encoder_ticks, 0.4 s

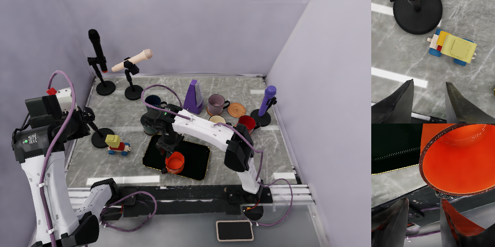R joints 61 119 111 -83 -2 95, 160 67 133, -2 0 -100, -56 -83 1, 30. L joints 15 53 81 -74 1 0, 191 359 300, 67 17 -72, 25 -97 1, 30. Camera -124 7 858, 51 -3 -86, -2 -100 2
2745,3406,3309,1102,2029,3131,30,2214,2657,2966,1209,2057,2051,30

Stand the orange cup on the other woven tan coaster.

2748,3414,3308,1112,2037,3138,30,2214,2657,2966,1209,2057,2051,30
